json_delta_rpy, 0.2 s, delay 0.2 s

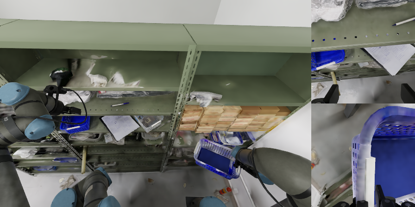R 288 -679 374, 14 25 -96, 46 84 28, 13. L 373 406 811, 49 -1 -87, -1 -100 0, 88. Camera -61 -56 1361, 70 0 -72, 4 -100 3

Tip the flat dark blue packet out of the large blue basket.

{"right": {"position": {"x": 5.1, "y": -18.3, "z": 44.3}, "rotation": {"roll": 2.2, "pitch": -1.1, "yaw": 0.3}, "grip": 0.00}}
